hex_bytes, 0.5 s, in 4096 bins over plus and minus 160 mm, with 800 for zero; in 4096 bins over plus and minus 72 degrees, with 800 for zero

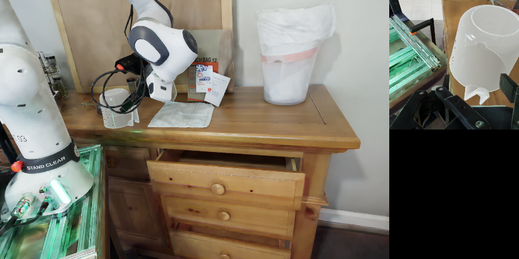R -265 275 767, -71 61 35, 37 -9 92, 70. Camera 356, -5 46 89, 99 11 0

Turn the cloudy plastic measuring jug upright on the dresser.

7E47FD81E8109BF7F0308
